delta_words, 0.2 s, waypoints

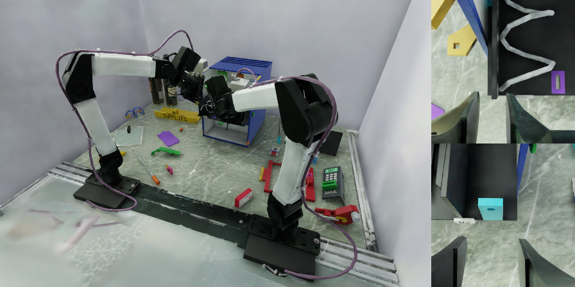R 83 438 789, 39 42 82, 90 0 -43, 35. L -75 406 896, 35 58 73, 90 0 -44, 18. Camera 627, 0 58 82, 100 0 0

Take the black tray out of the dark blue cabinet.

R right 5 down 7 away 15 tipaway 0 close 1 L right 8 down 7 away 13 tipaway 0 open 1
